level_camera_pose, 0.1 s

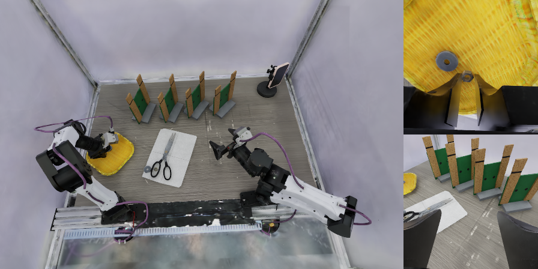R 62 735 371, -60 -1 80, 80 0 60, 87. L -494 942 392, 35 92 16, 36 3 -93, 19. Camera 977, -2 89 46, 100 2 0
R515684343440499580580500560087 L376735348535592516536503407019

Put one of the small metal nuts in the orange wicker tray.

L376738347536592514535500406000
